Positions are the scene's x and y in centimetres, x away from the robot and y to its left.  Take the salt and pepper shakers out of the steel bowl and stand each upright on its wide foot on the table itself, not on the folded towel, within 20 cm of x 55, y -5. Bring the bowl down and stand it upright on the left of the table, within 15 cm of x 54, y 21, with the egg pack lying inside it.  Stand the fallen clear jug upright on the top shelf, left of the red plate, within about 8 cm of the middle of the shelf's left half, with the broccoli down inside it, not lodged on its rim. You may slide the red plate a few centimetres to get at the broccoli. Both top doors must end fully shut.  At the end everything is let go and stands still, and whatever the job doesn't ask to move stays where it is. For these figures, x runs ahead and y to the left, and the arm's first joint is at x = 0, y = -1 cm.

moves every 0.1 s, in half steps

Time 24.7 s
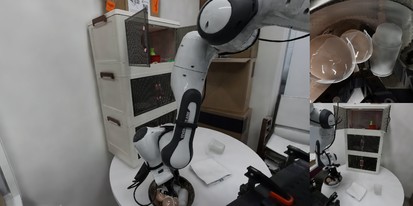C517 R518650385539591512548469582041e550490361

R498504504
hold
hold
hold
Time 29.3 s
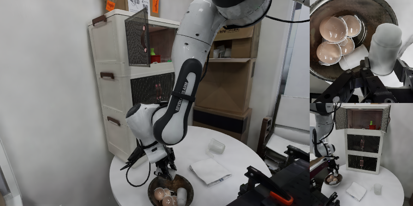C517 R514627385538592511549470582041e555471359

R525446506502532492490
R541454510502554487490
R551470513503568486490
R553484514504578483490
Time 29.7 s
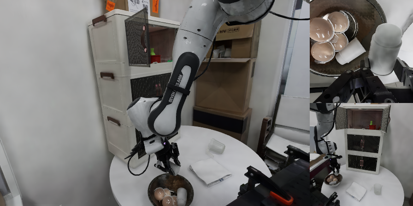C517 R517622386543590502564468570041e557469360

R554496516506580482490
R552504515505582481490
R552510515505582481490
R550512516505584481490
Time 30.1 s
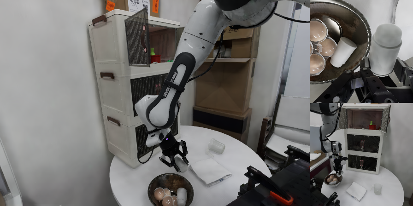C517 R526622389546587482586462534041e561472364

R550512516505584481490
R548512517504584479490
R548510517504582479490
R545508517504582479490
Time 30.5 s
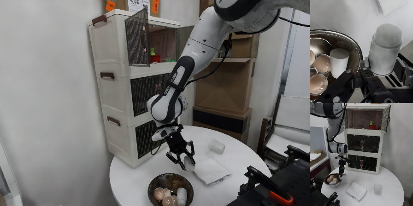C517 R534624392541584464589455496041e566476369

R547508516502582477490
R546506514500582477490
R547504516499582475490
R547502516496582474490
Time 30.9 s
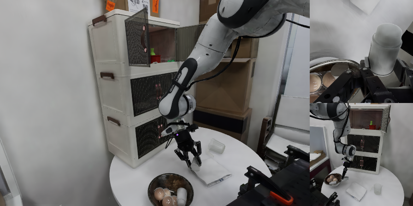C517 R541626394529581449576448461041e572479374

R547502516495582473490
R546500514492582472490
R546500514492580472490
R546498514489580471490
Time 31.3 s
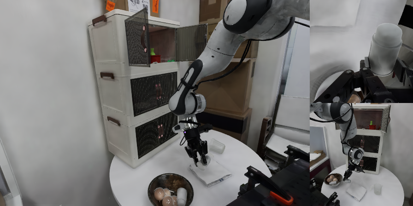C517 R548627397513577437548439436041e579482378

R546496514487580471490
R548494513484578470490
R548494513483578468490
R545492512480578468490
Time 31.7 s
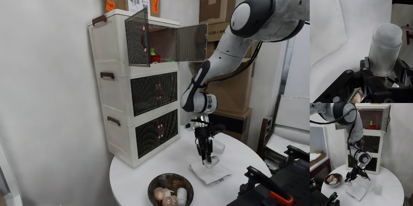C517 R555627399495572430512431428041e588483381

R545490512478578469490
R545490512476576468490
R545488512474576469490
R545488512471576471490
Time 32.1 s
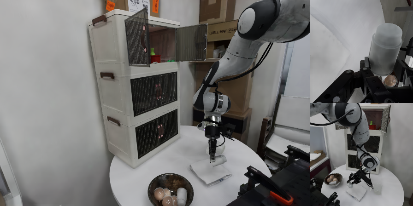C517 R561627402478567429479426436041e595484383

R545488512469576472490
R543490513467574473490
R543490513464574473490
R542492514463574474490
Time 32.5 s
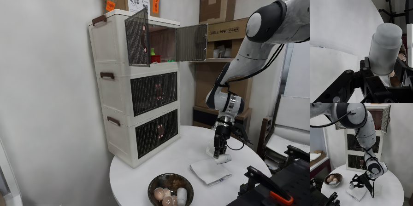C517 R569626406456561434447423464041e604486384

R541494517462574476490
R538496519459574479490
R538496519456572482490
R537498522455572483490
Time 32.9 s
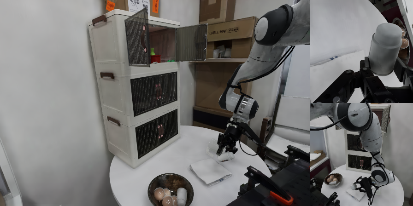C517 R575627410437555445433425501041e613488384

R535500526454572486490
R532504529450572488490
R532506532450570491490
R529508536449570494490
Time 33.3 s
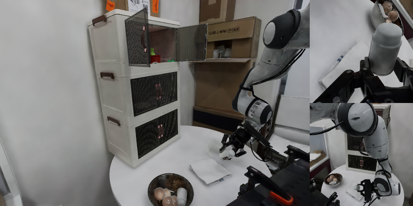C517 R581629416422549461438433541041e621491384

R529512539449570496490
R528514542448570499490e553534491
R527516544447568502490
R525518548447568505490
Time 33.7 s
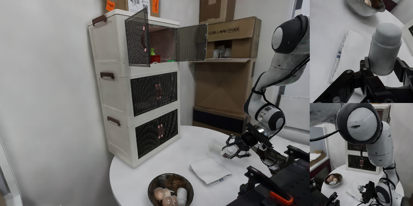C517 R586631422412543481458447574041e629496382

R521520550448570506490
R518524552448570506490
R518526552449570505490
R520526551449570505490
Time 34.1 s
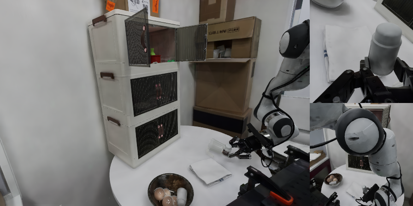C517 R590635429408539503487462592041e634499381

R519524550448568506490
R520526544448568506490
R519526542448568506490
R513550529456554506490
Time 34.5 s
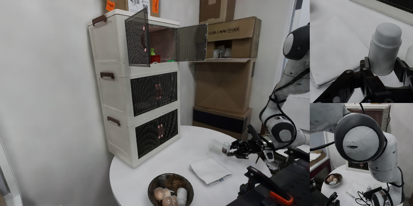C517 R595640439413541529525486596041e637502380

R506572517466538507490
R499582506477522505490
R495584503486512504490
R496570505490506504490
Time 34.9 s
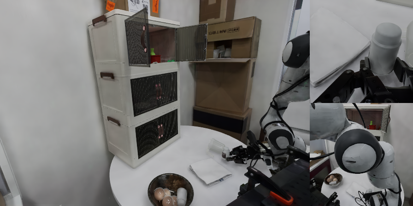C517 R595651439417543535536495593041e637509379

R495554508493504504490
R497534511493504504490
R497518511495502503490
R496506509494502501490
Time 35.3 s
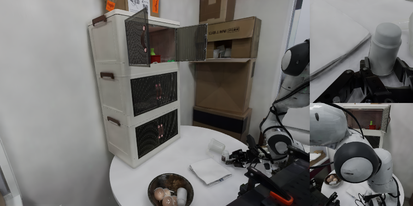C517 R595655440417542536538496592041e637515378

R496506505494500501490
R494506501494500501490
R494506499494500501490
R493506497494500501490
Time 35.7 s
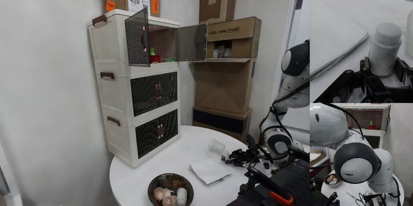C517 R596655441417542536539497592041e637516378

R495506496
R495506496
R495506496
R495506496
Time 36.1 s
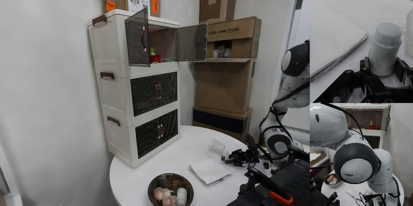C517 R595655441417542537539498592041e637516378

R497506495
R497506495
R497506495
R497506495499496498517
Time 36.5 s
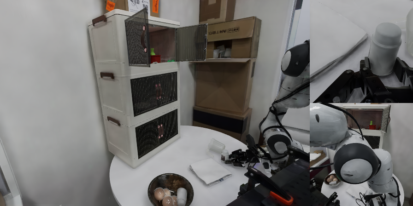C517 R595656441417542536539498592041e637516378

R497506495499496498517
R497506495499498498517
R496504493499498498512
R498504492
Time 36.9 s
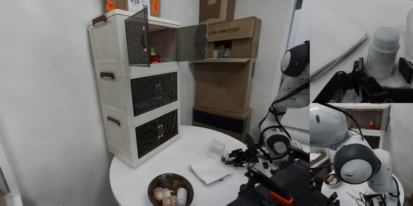C517 R595656442417542536539498592058e637516378

R499504491
R499504491
R499504491
R499504491
R499504491
R499504491
R499504491
R506488487
R516474483
R529440478
R543406471
R539360469499492494500
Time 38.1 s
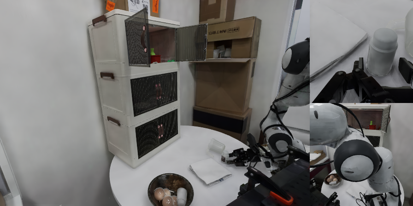C517 R598653441417543535539499592058e637511379

R528322466498486489500
R494322456494468478500
R461338444488452465500
R438364433482440452500
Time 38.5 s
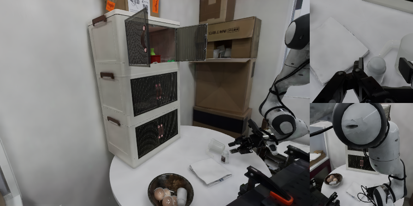C517 R598634439417552522524497597058e634491380

R422384431481434446500
R421394429482432443500
R427400427482434443500
R439402427483436445500
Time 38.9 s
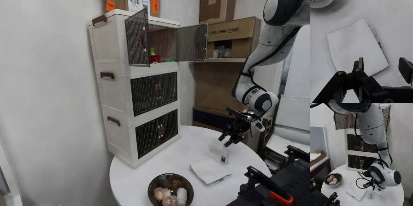C517 R586623434430571493492502600058e615473380

R446404428484438447500
R449410425486438447500
R449414425488438446500
R445424421491436447500
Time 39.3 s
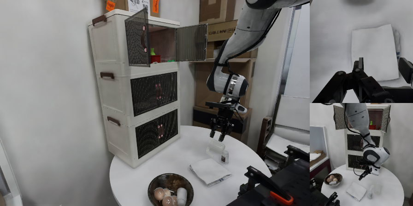C517 R573612426464587466458517589058e592461373

R439430416495436449500
R433442407498436452500
R431452399501434452500
R428468391508434455500
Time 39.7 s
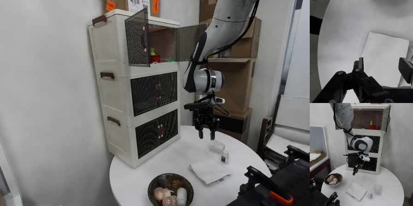C517 R558606417501592461435530570058e573456363

R425480386514432458500
R421502379523432465500
R420518373528434469500
R422534369532436476495
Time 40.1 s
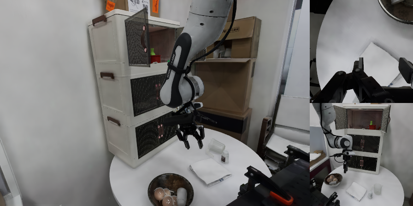C517 R541608403527593477421535550058e558455350

R424546373535438481495e411506379
R428556380537440484494e410524372
R433562387537442484500
R441560405536446485500
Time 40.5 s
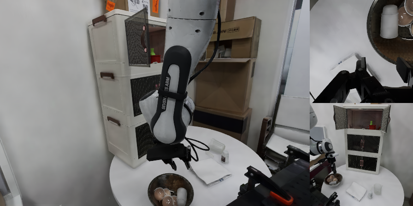C517 R523617383536593506410533529051e543459331

R445556419534452486500
R471560452526466489500
R490564483517478490500
R508556514509490492500
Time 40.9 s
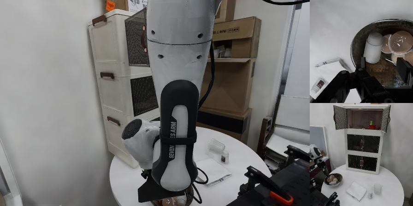C517 R513629367536589528407534513051e532470310

R517548532506496494500
R522526536
R521508530
R520496521
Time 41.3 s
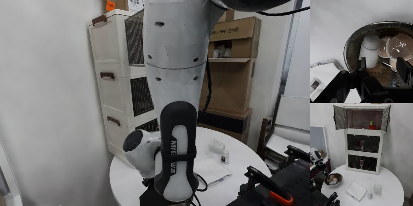C517 R513635369536588531407534512051e530477310

R519490516
R521488515
R523488514
R523490511497504495500
